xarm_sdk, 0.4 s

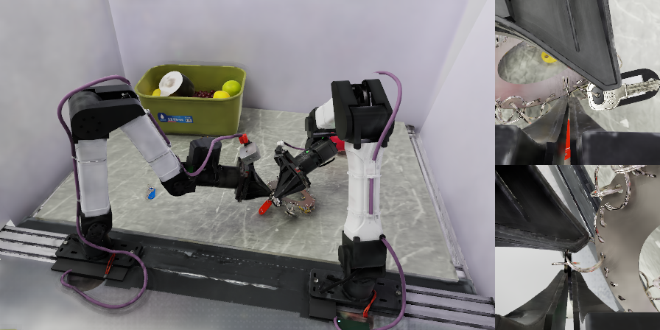R 197 -107 94, -49 75 -44, 14 -43 -89, 4. L 208 -80 89, 27 -94 -20, -96 -28 2, 2. Camera -452 -143 705, 77 14 -62, 17 -98 0
right.set_servo_cartesian([197.4, -107.2, 94.4, -116.5, 6.1, 30.3])
right.set_gripper_position(37)
left.set_servo_cartesian([208.0, -79.5, 88.9, 175.7, -78.2, -69.3])
left.set_gripper_position(23)

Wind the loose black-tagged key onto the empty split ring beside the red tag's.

right.set_servo_cartesian([202.9, -114.1, 96.8, -116.6, 5.6, 30.4])
right.set_gripper_position(0)
left.set_servo_cartesian([208.1, -79.5, 88.9, 175.8, -78.2, -69.3])
left.set_gripper_position(0)
